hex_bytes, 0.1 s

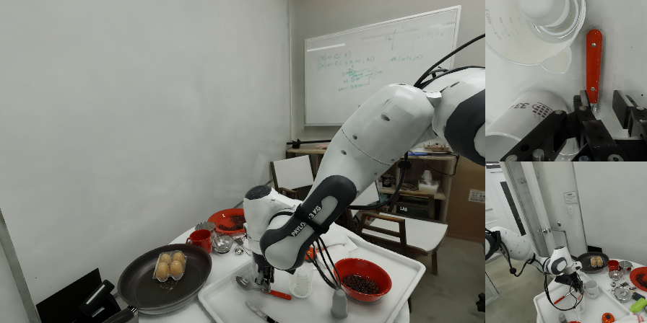R 47 553 615, 7 98 19, -43 20 -88, 31. Camera 606, -2 24 97, 100 6 0

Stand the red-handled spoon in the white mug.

801800804800800800A45
